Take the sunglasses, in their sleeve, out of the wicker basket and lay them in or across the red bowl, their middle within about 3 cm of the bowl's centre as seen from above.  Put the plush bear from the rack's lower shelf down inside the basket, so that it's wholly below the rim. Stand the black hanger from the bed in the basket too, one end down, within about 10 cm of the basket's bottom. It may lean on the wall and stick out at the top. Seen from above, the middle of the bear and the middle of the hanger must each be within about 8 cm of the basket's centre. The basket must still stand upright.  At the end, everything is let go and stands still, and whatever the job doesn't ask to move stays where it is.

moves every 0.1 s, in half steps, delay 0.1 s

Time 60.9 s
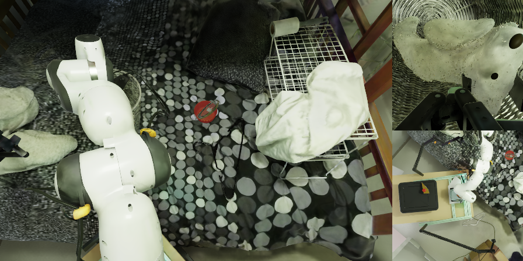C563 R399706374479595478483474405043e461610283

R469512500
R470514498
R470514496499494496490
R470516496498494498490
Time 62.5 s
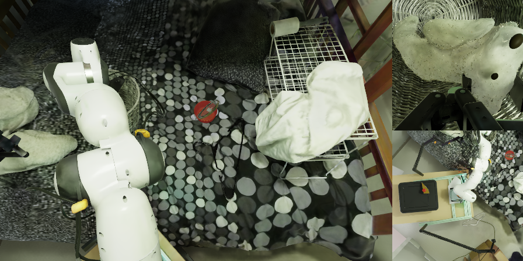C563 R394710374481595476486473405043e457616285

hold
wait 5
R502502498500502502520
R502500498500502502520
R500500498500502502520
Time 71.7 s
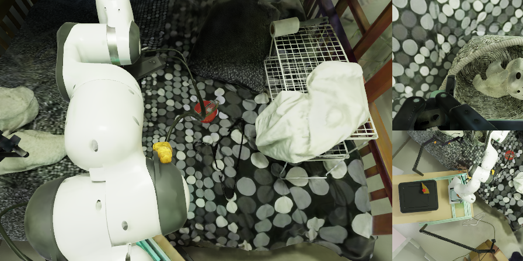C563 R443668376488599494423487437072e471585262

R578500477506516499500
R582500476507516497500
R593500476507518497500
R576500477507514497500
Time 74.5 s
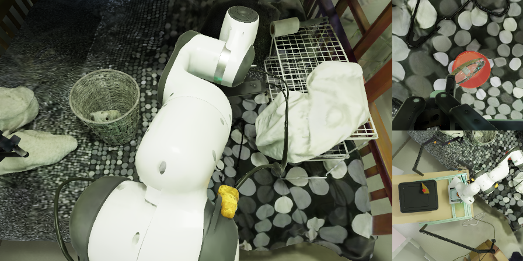C563 R526669369497600507401498485072e487581254

R602504492507518497500
R591504492507516497500
R589504484507516497500
R588502477507514497500
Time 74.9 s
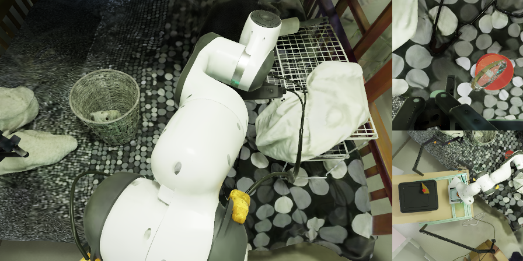C563 R540669367498600508400499494072e490582254

R574500478506510499500
R575498471506510499500
R575498464506506499500
R561498472507504497500
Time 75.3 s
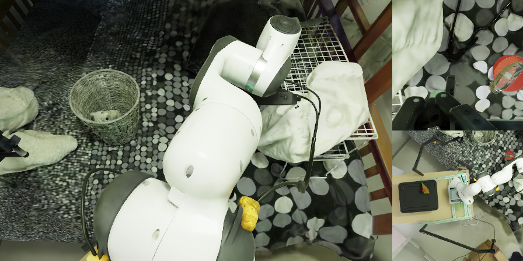C563 R551669362499600509400499501072e492582253

R550498474507500497500
R542498476
R533498476
R533498476
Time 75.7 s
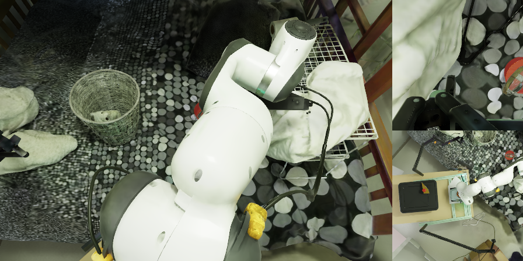C563 R558669359500600510400500503072e494582252

R533498476
R532496474
R525496479
R522496480
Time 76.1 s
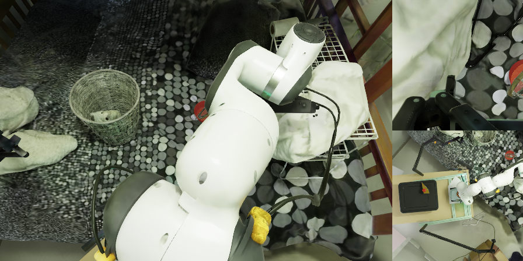C563 R562669357500600510400500503072e495582252

R520496482
R520496482
R523494478
R525494477
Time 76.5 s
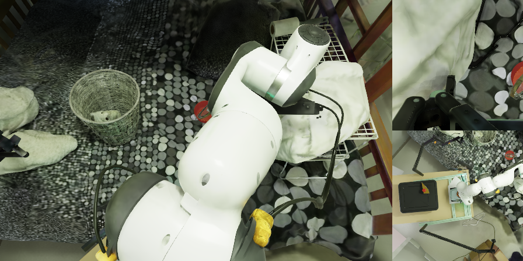C563 R564669355500600510400500503072e495582252

R527494477
R523494478
R518494481
R511496484
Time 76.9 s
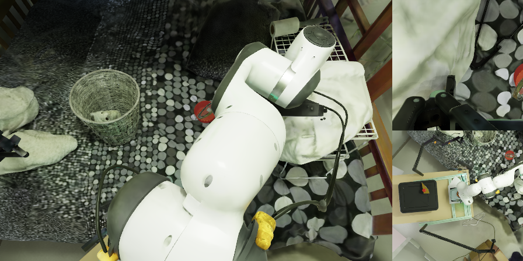C563 R566668354500599510400500503072e496582251

R509496486
R509496487
R509496487
R507496487
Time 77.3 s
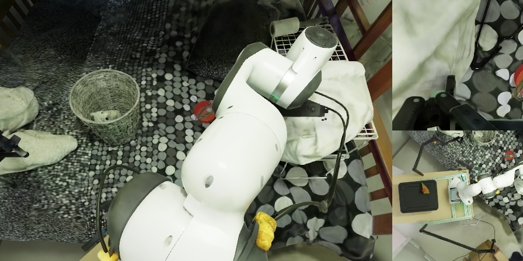C563 R567668354500599510400500503072e496582251

R504498489
R498500491
R495500495
R493500496
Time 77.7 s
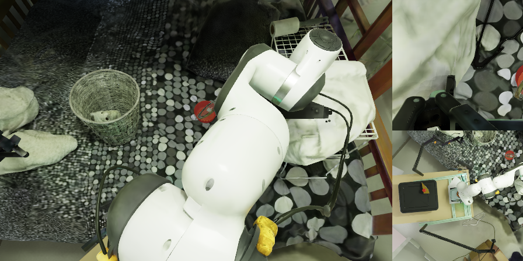C563 R568668352501599512400500502072e496581250

R494500499
R496500501
R497500504
R497500505
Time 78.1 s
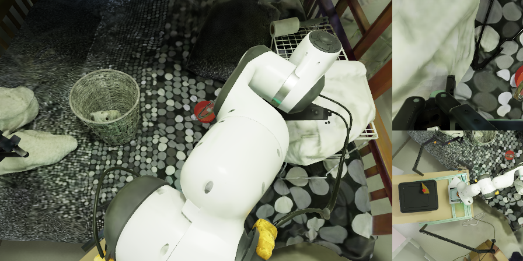C563 R568668352501599512400500502072e495581249

R499500506
R499500504
hold
hold
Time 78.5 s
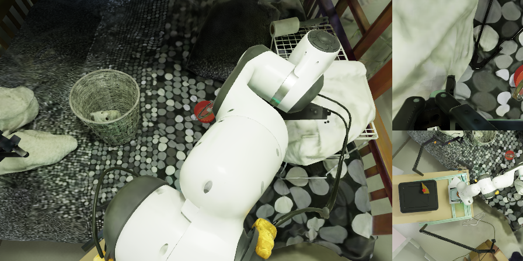C563 R567668352501599512400500502072e495581249

hold
R475512493
R450522486
R441526480
R424528470
R418530463
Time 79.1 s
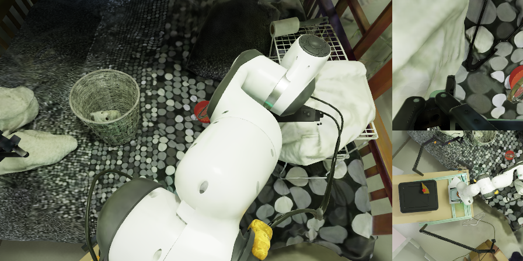C563 R562671352500599512400500500072e493580248

R428524463
R430532451
R436540442
R448538444496504497500
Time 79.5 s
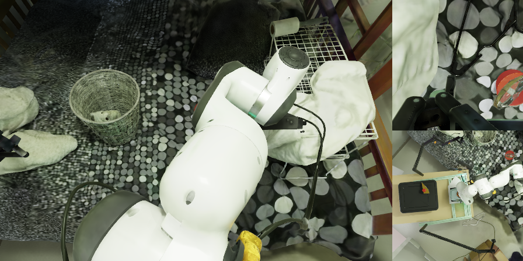C563 R551676348499599513400499500072e490576243

R454546435496504497500
R461550431497504495500
R470546437499504496500
R473550431
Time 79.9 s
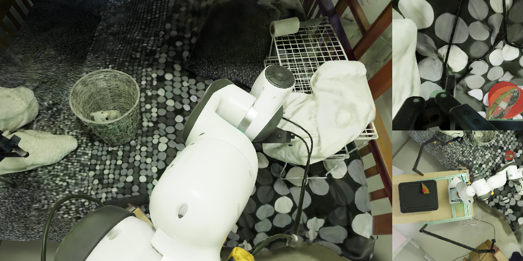C563 R545682342498599513400498501072e487574239

R478554428
R480554427
R485558421
R490560420
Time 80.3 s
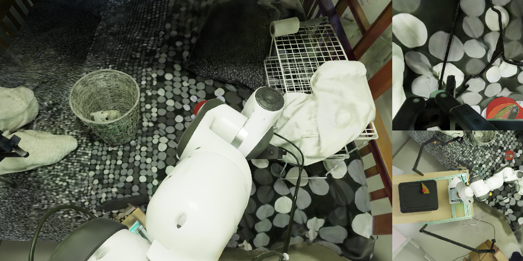C563 R541692332499599512400498503072e486573235

R493562417
R494564417
R492564419
R492562421
